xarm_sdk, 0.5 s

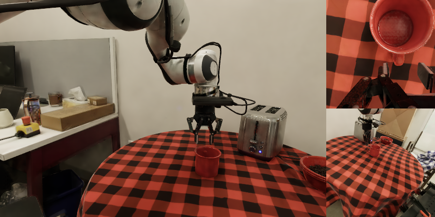R 713 59 86, -17 -14 -98, -69 73 1, 48. Camera 129 -316 384, 68 70 -24, 72 -70 1
arm.set_servo_cartesian([713.2, 58.9, 85.6, 179.4, -12.5, -136.5])
arm.set_gripper_position(466)

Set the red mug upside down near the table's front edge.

arm.set_servo_cartesian([708.7, 52.7, 51.8, 179.8, -12.4, -134.5])
arm.set_gripper_position(464)
